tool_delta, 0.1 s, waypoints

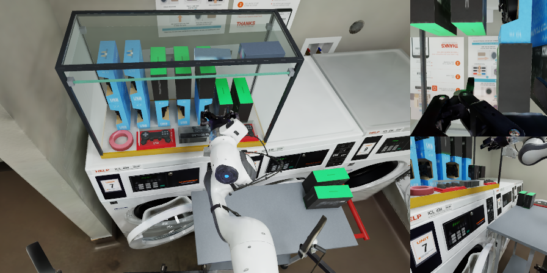R 101 742 668, -2 24 97, -100 1 -2, 74. Camera 1028, 5 81 58, 100 -7 0

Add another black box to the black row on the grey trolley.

R468512512495495500501
